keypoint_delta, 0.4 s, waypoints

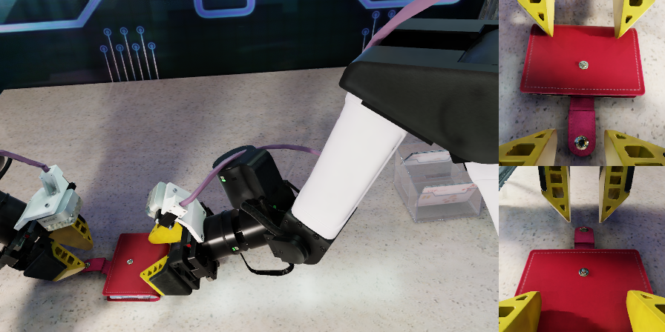R -149 467 348, -93 38 -1, -1 0 100, 60. L -251 461 351, 70 71 -1, 1 -2 -100, 35. Camera 495, -2 66 75, 100 4 0

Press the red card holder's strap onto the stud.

R502506498504505494504509503 L500512501499501502501500493
